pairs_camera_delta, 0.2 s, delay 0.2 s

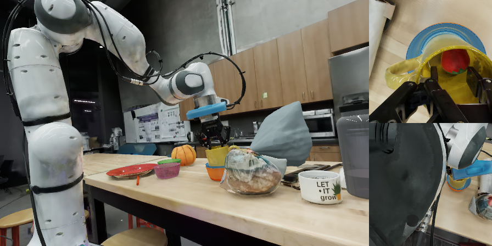R 125 112 746, 22 97 -6, -92 22 31, 42. Camera 195, -12 -99 3

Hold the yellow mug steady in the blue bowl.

position x=-13 y=-56 z=+3 grip=+1
